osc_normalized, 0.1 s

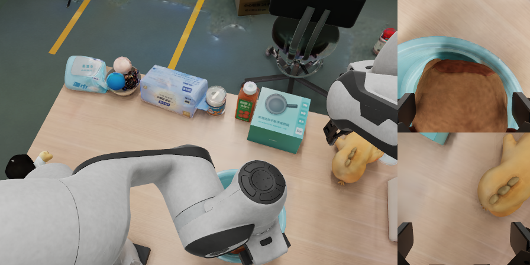R 389 -250 239, 0 0 -100, 43 -90 0, 85. L 114 -52 173, 3 -1 -100, -61 79 -2, 85. Camera -109 -14 968, 49 13 -86, 26 -97 0

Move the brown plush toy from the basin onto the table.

[0.000, 0.000, 0.000, 0.000, 0.000, 0.000, -0.99, 0.001, -0.001, -0.004, 0.000, 0.000, 0.000, -1.00]
